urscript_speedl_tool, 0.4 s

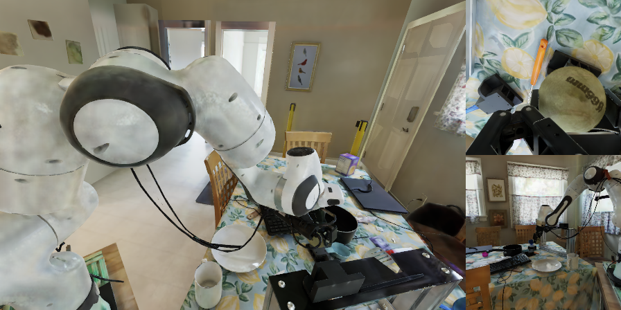R 314 497 472, 38 93 6, -50 15 86, 67. Camera 650, 2 40 91, 100 -5 0

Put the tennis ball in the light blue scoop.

speedl(in_tool([-0.157, -0.063, 0.140, -0.27, -0.13, -0.79]), a=5)
rq_move(178)
